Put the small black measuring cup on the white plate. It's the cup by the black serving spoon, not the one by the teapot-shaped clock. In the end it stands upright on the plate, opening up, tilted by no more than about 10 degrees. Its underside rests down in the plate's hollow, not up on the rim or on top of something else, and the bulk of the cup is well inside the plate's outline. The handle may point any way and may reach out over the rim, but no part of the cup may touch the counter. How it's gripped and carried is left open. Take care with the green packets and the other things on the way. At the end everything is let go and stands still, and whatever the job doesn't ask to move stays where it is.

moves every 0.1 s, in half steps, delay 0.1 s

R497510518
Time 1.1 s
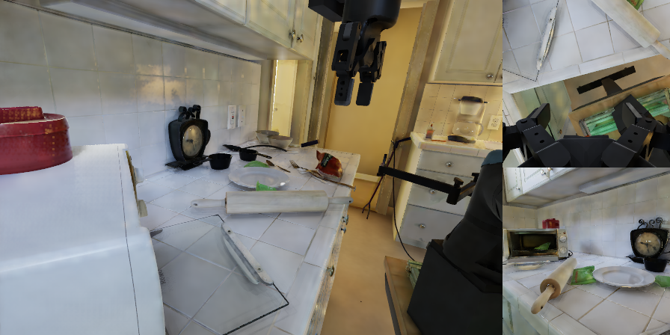C518 R541505352499600499567502575085

R495520536
R491540574500498500500
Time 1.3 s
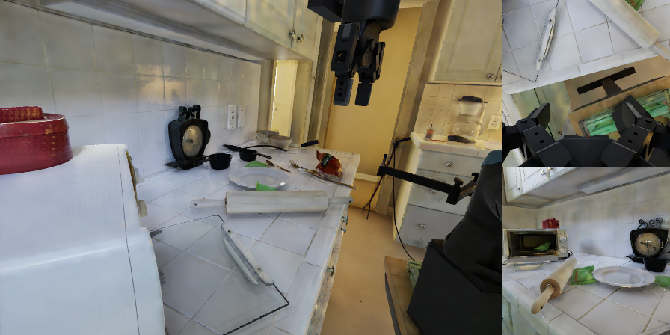C518 R541505354498600499567502575085

R487556600
R485568620501496498500
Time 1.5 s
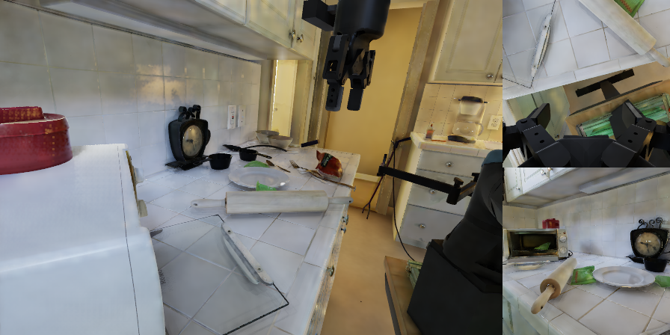C518 R540509361498600499566502575085

R485570622
R487570623
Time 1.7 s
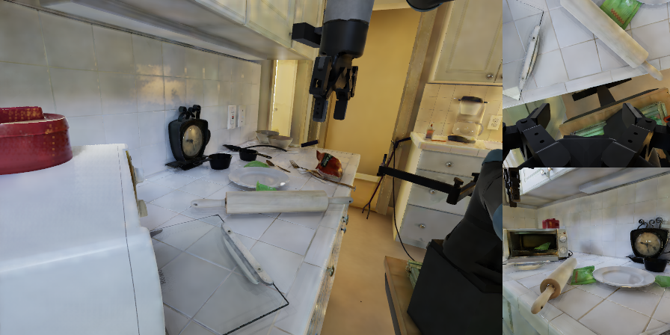C518 R538515372498600499565502576085

R486572625498498499500
R487572623499496498500
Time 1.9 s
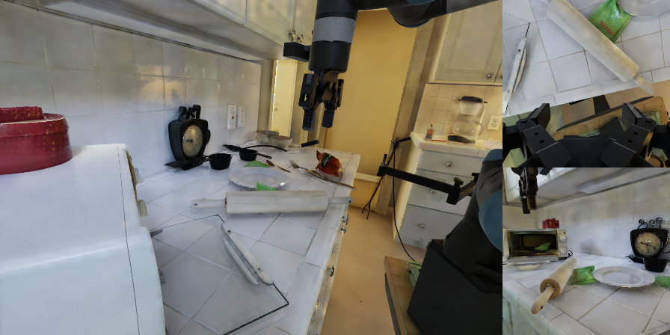C518 R536521384498600500565501576085

R487572623
R487570623499496498500
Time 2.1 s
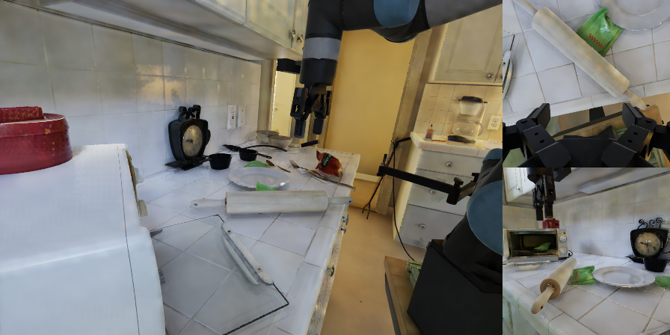C518 R535527395499600499564501577085

R486568625
R483564628500496500500
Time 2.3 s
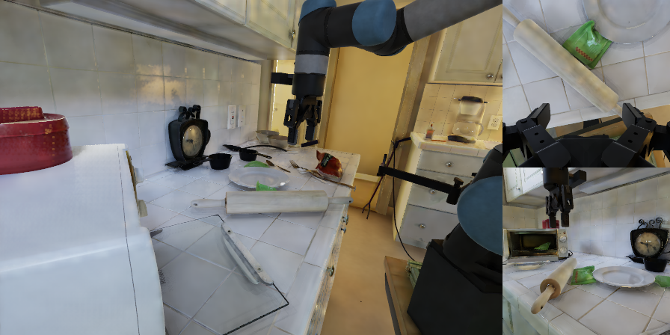C518 R533533407499600499563501578085

R483560628
R482552632500496500500
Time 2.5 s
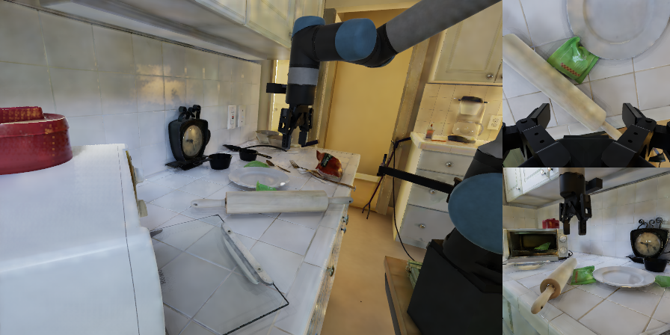C518 R532539418499600499562501578085

R484548632
R484542634501496498500
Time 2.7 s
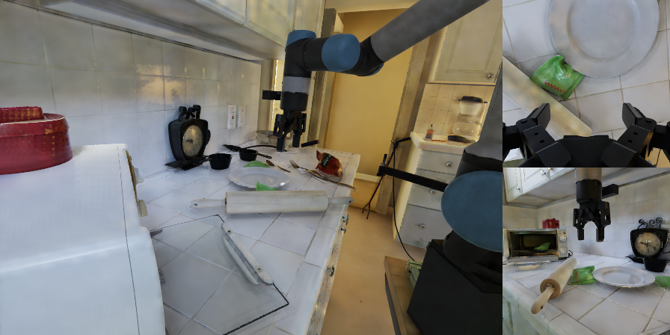C518 R530543431499600499561501579085

R484540634
R483534636501496498500
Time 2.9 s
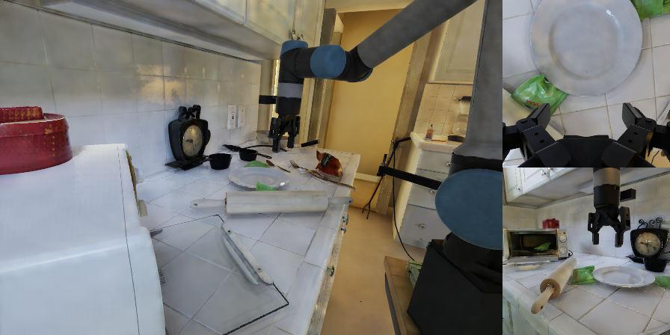C518 R528547443499600500561501580085

R483532638
R483526638498496499500
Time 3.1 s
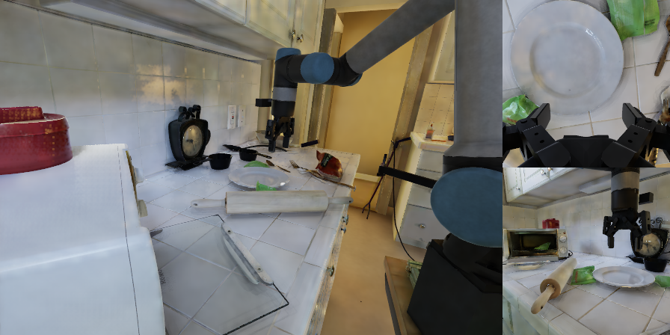C518 R526550456499600500560500580085

R482522640
R485518639498496499500
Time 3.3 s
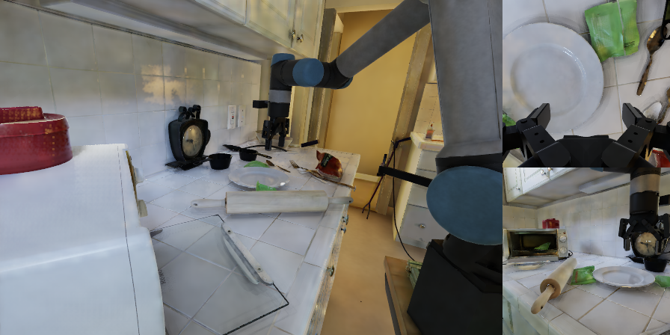C518 R524552469499600500559500581085

R485518639
R485518630
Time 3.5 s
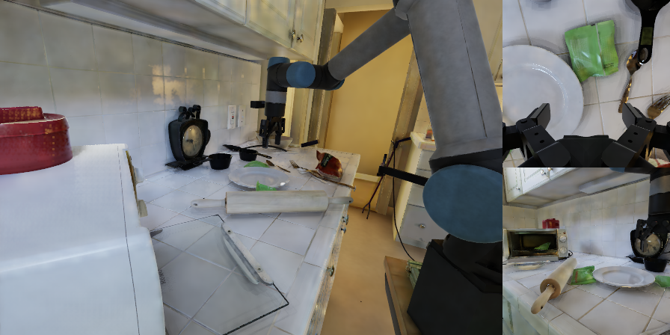C518 R523553482499600500558501581085

R485518622501498498500
R489516600
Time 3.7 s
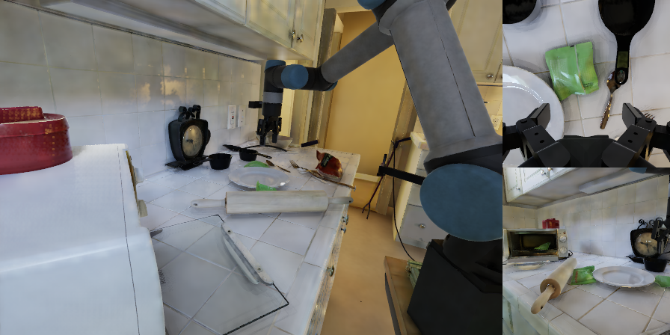C518 R521554494499600500558500582085

R493514585
R496512555
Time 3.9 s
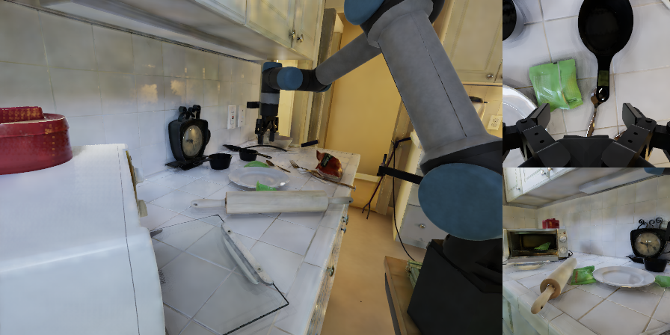C518 R519555504500600501557500582085

R498510539
R502508517
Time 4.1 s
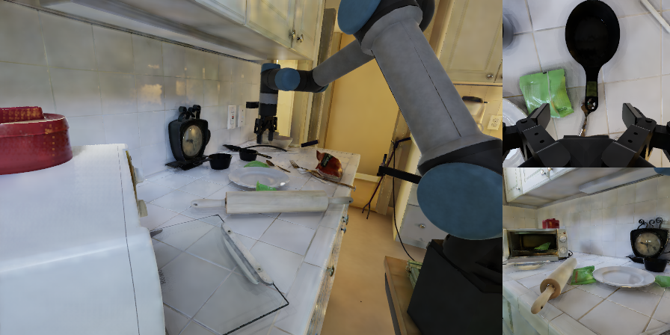C518 R519555509500600501557500582085

R502506507
R504506499
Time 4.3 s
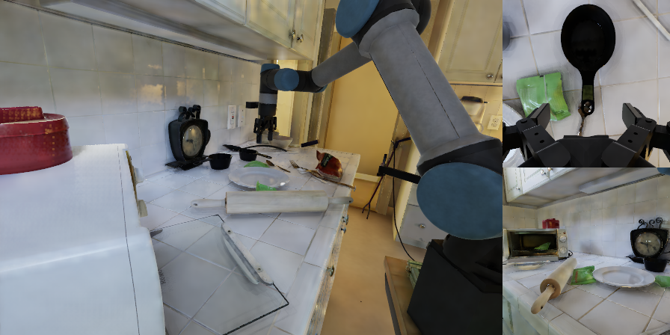C518 R519555511500600501557500582085

R504506499
R502506499
R502506499
R502504499
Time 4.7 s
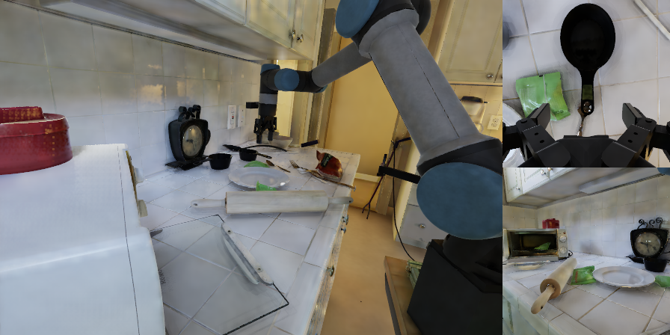C518 R519556511500600500557500582085

hold
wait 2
R497516503498500499484
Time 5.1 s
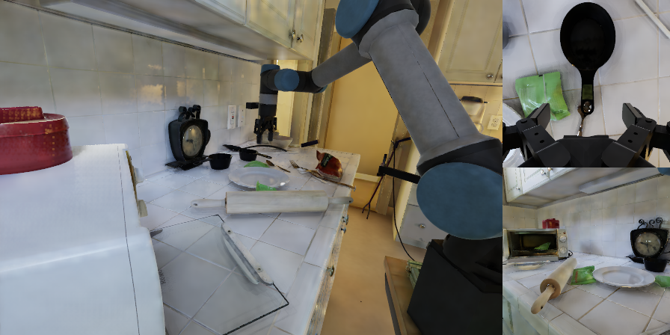C518 R519556511500600500557500582085

R494530507498500499484
R492544508500500500464
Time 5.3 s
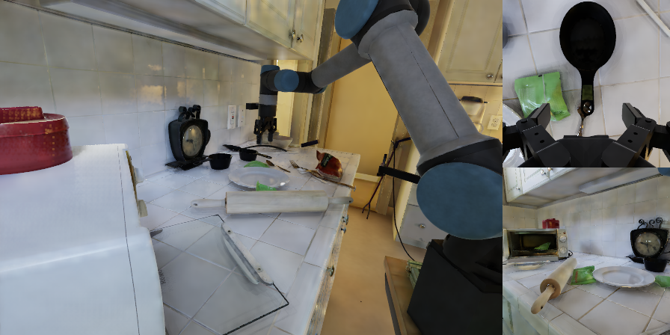C518 R519557511500600500557500582078

R492548508501500502478
R493546504501500502478
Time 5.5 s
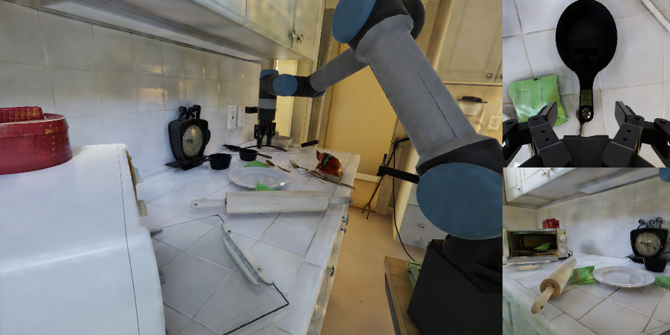C518 R518561512500600500557500582062

R496542501500500500492
R498532499
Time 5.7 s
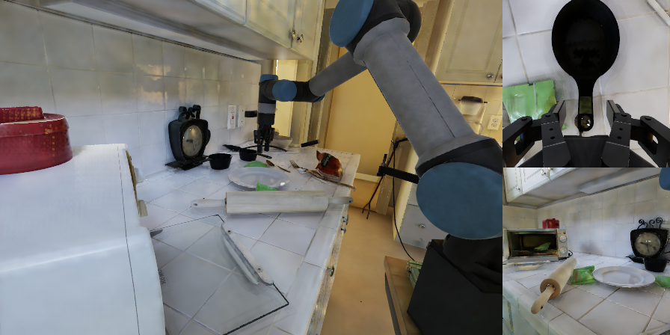C518 R518566512500600500557500582048

R496528499
R497518497
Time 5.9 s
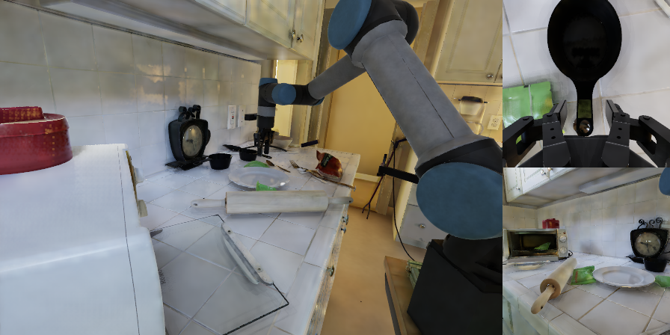C518 R518568512500600500557500582047

R497514497
R497508497
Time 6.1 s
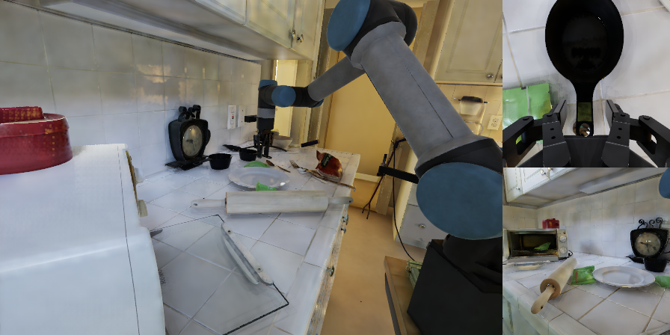C518 R518570512500600500557500582047

R497504497
R497502497500500500490
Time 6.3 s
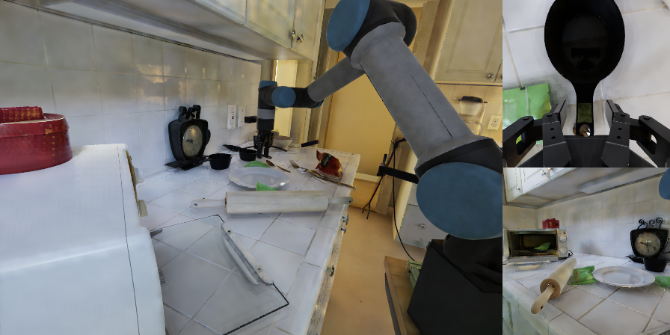C518 R518571512500600500557500582047

R497502497500500500490
R496500499500500500480
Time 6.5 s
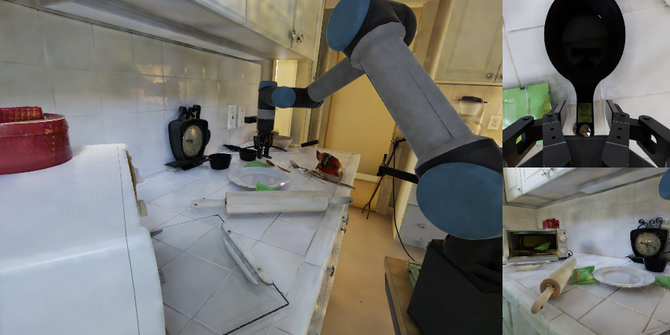C518 R518571512500600500557500582042

R496498499499500502490
R496498499499500502479
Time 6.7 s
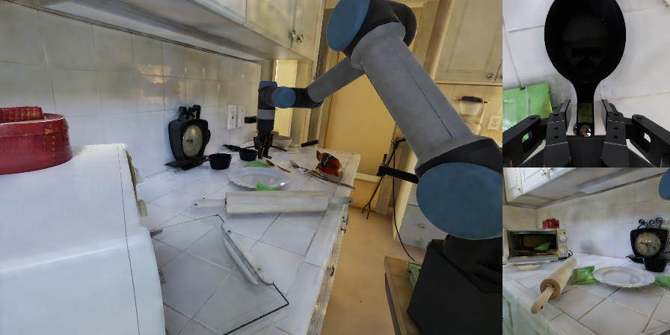C518 R518571512500600500557500582032

R498498499500500500488
R500498500500500500478
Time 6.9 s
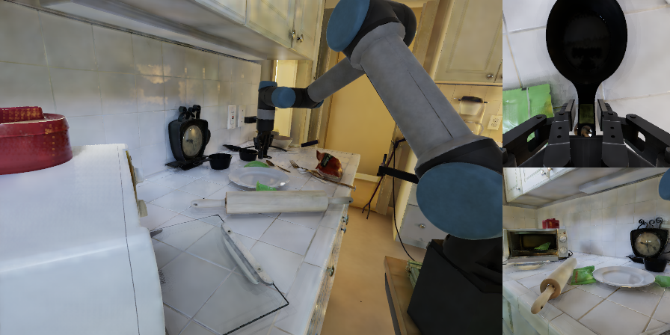C518 R518571512500600499557501582023

R500498500500500500486
R498498499500500500486
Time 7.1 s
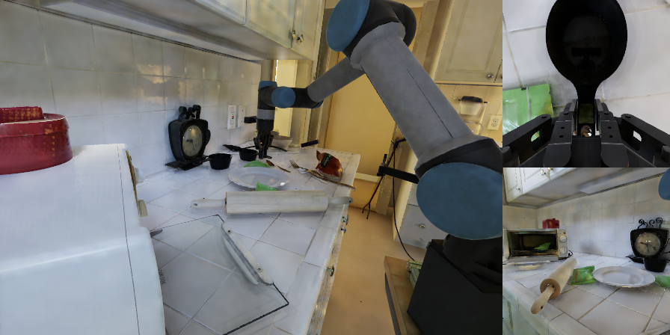C518 R518571512500600499557501582019

R500498500500500500486
hold
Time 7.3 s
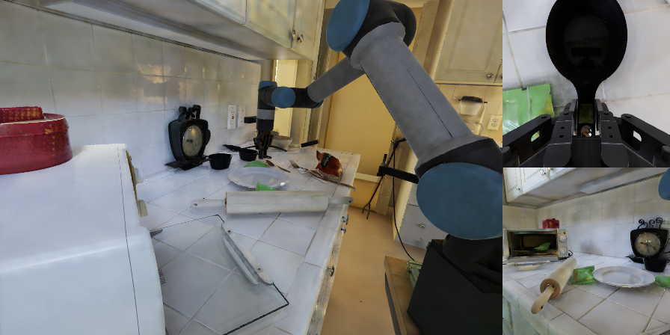C518 R518571512500600499557501582019

hold
hold
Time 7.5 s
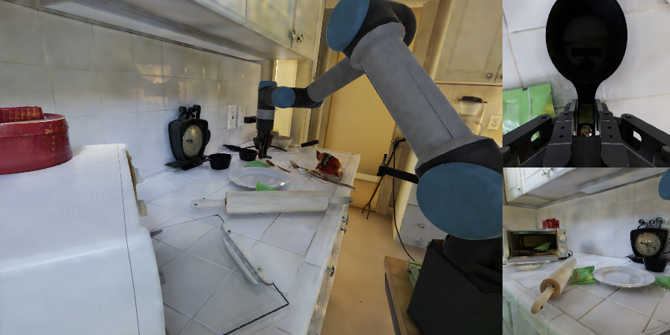C518 R517571512500600499557501582019

hold
R501484502
R501472502
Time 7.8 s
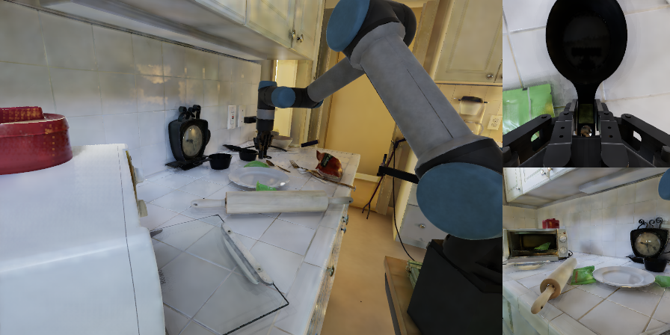C518 R517571512500600499557501582019

R501440496
R503418488
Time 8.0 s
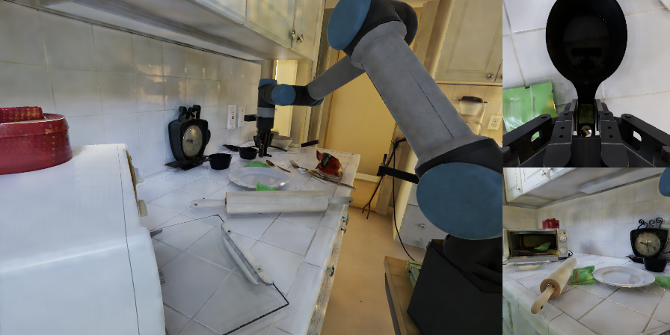C518 R518568512500600499557501582019

R508416453
R513432419
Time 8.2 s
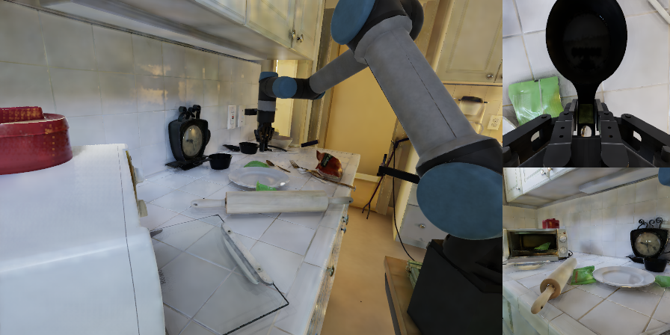C518 R518561510500600499557501582019

R516462389502496501490
R518482381
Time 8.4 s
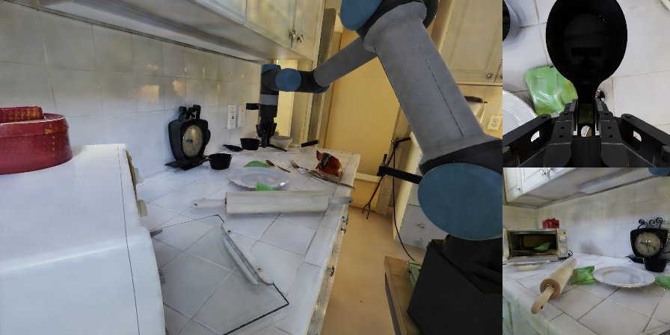C518 R520555502500600499557501582019

R519496377502494501490
R519496377
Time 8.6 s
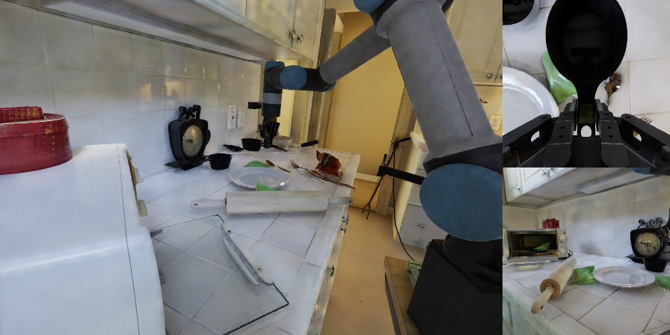C518 R521554490500600500556501583019

R519496377500494500490
R520498375
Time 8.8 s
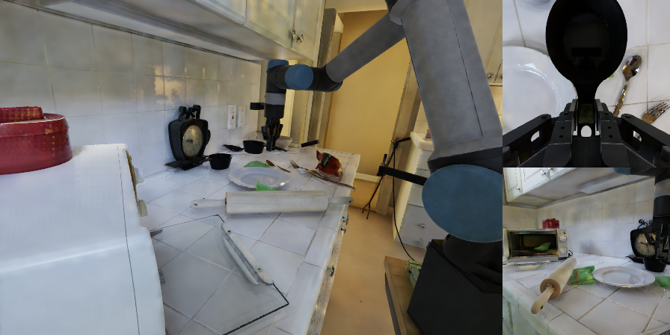C518 R523554479500600500555500584019

R520498375500494500490
R518498375
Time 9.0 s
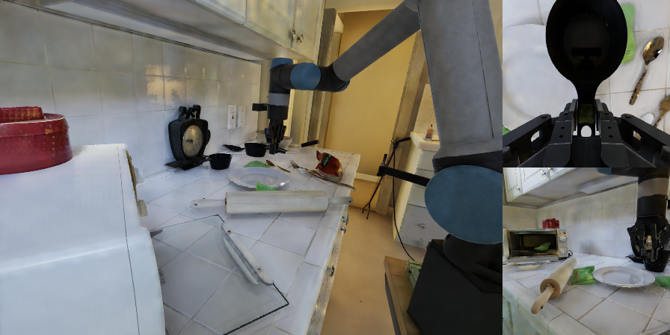C518 R525554468500600499553501585019

R517506385500494500490
R515516392
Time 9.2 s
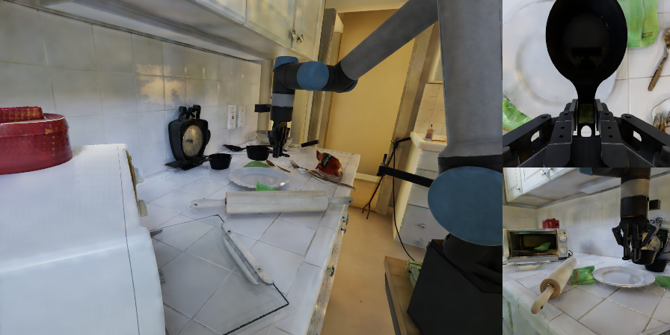C518 R527554456500600499552501585019

R512532421
R509542442
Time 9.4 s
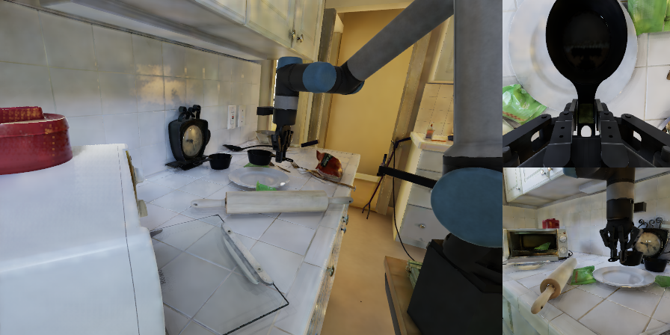C518 R529556447500600499551501586019

R503538474
R502532486
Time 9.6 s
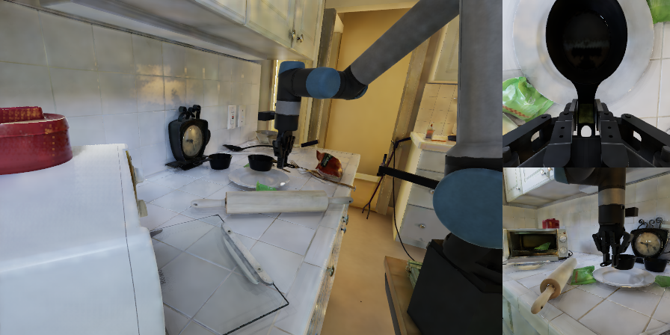C518 R529559443500600500551500586019

R499518496
R501512496
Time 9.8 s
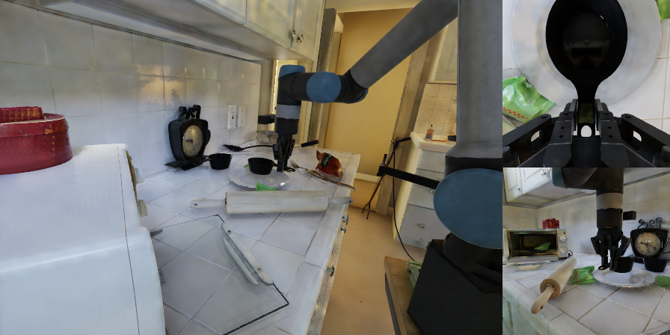C518 R529562442500600500551500586019

R501504496
R501504496
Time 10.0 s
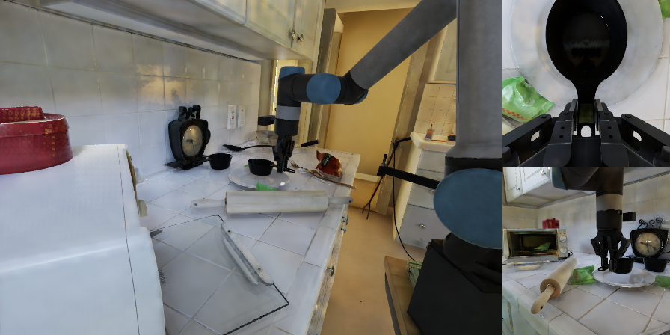C518 R529562442500600500551500586019

hold
hold
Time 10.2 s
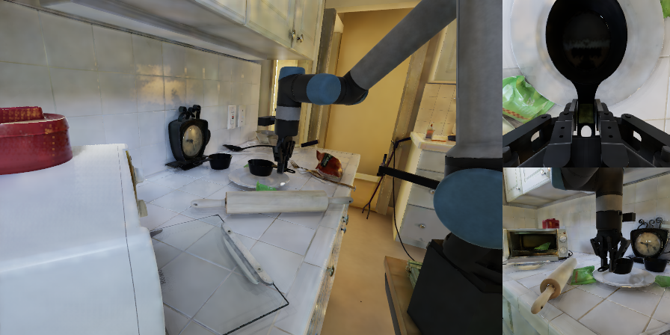C518 R530562442500600500551501586019

hold
R498508501
R495516505
R494524507
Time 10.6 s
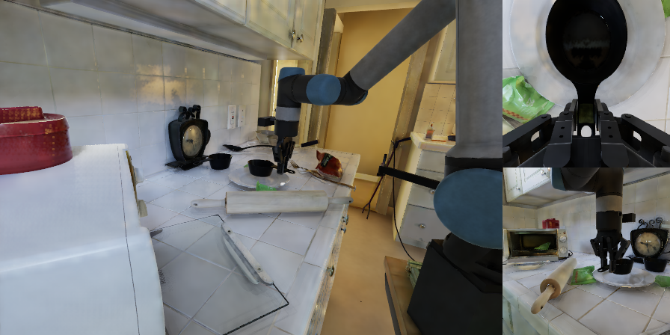C518 R529563442500600499551501586019

R495524505
R497522503
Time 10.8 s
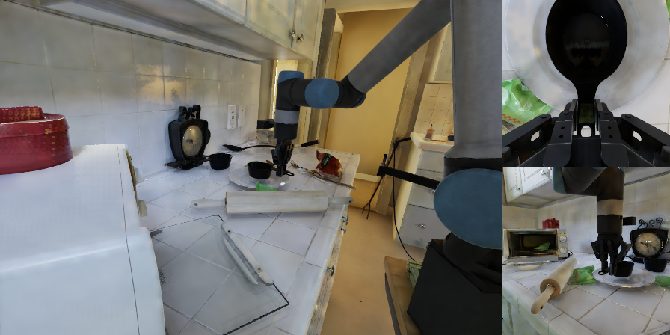C518 R529566442500600499551501586019

R499520502
R499514502
